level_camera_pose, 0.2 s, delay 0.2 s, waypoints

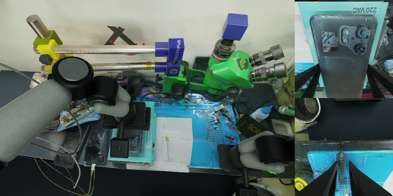R 224 552 70, 2 100 -1, -99 2 10, 20. L -81 450 166, -1 100 0, -100 -1 6, 80. Camera 575, -5 86 50, 100 6 0
R556638268502600499401502510020 L480613292499600500400499506080

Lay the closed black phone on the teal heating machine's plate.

R556640268501600500401501510021 L480614292499600500400499506072
